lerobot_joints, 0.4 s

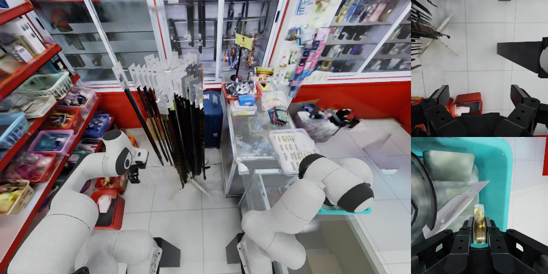R joints -41 29 -34 -124 -41 181 -67, 212 -939 127, -4 -57 -82, -6 -82 57, 15. L joints 0 -40 1 -153 -1 112 46, 329 305 314, -3 -1 -100, -100 1 3, 85. Camera -82 -41 1125, 62 -2 -78, -5 -100 -1
{"right_j1.pos": -41.1, "right_j2.pos": 29.2, "right_j3.pos": -33.9, "right_j4.pos": -123.7, "right_j5.pos": -40.7, "right_j6.pos": 180.8, "right_j7.pos": -66.6, "right_grip.pos": 17, "left_j1.pos": 0.0, "left_j2.pos": -39.7, "left_j3.pos": 0.5, "left_j4.pos": -152.7, "left_j5.pos": -0.5, "left_j6.pos": 111.6, "left_j7.pos": 45.9, "left_grip.pos": 100}

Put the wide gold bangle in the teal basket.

{"right_j1.pos": -41.1, "right_j2.pos": 29.2, "right_j3.pos": -33.9, "right_j4.pos": -123.7, "right_j5.pos": -40.8, "right_j6.pos": 180.8, "right_j7.pos": -66.6, "right_grip.pos": 35, "left_j1.pos": 0.0, "left_j2.pos": -39.7, "left_j3.pos": 0.5, "left_j4.pos": -152.7, "left_j5.pos": -0.5, "left_j6.pos": 111.6, "left_j7.pos": 45.9, "left_grip.pos": 100}
